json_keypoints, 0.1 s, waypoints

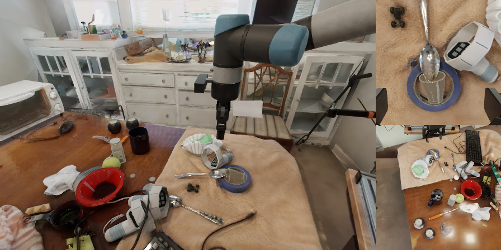R 536 55 209, 0 0 -100, 34 -94 0, 85. Camera 370 510 511, 46 -72 -52, -85 -53 -1
{"arm": {"points": [535.9, 55.1, 329.3, 518.3, 104.6, 209.4, 554.1, 6.0, 209.3]}}

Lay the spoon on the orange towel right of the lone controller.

{"arm": {"points": [586.0, 92.3, 236.6, 566.9, 141.1, 116.6, 605.9, 43.7, 116.6]}}
